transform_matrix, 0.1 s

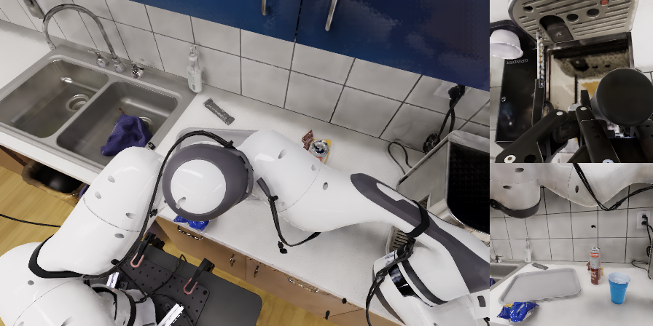R 437 -667 313, 77 -24 -60, 29 96 -1, 26. Camera 86 -300 1003, 49 21 -84, 39 -92 0
matrix: -0.574 0.291 0.765 0.437 0.166 0.957 -0.240 -0.667 -0.802 -0.011 -0.597 0.313; gripper: 0.026

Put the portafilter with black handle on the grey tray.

matrix: -0.506 0.508 0.697 0.443 0.302 0.861 -0.408 -0.651 -0.808 0.005 -0.589 0.314; gripper: 0.000
